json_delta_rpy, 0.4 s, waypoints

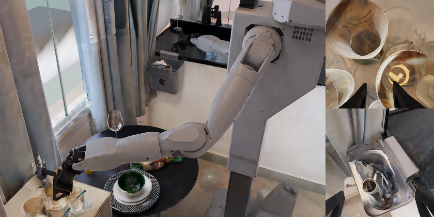R 671 -628 278, 75 -33 -57, -40 -91 -1, 88. L 596 809 261, 43 30 -85, 55 -83 -1, 32. Base. Camera -196 1527 1349, 34 -75 -56, -91 -41 0

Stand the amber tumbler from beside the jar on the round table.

{"right": {"grip": 1.00}, "left": {"position": {"x": 11.5, "y": 13.9, "z": -10.7}, "rotation": {"roll": 0.4, "pitch": -0.8, "yaw": 0.0}}}
